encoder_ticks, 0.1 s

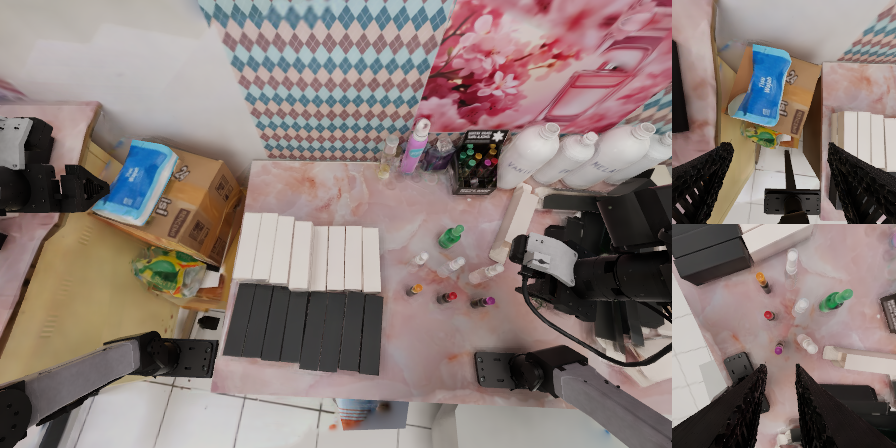R joints 13 63 72 -89 -16 -53, 156 -315 218, 10 31 -95, 92 -38 -3, 30. L joints 13 76 99 -84 6 10, 274 445 314, 49 1 -87, 1 -100 0, 94. Camera 67 -3 705, 36 3 -93, 3 -100 -2
2199,2759,2863,1034,1871,1445,30,2191,2916,3179,1092,2118,2161,94

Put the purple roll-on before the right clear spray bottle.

2196,2752,2882,1044,1855,1457,30,2191,2916,3179,1092,2118,2161,94
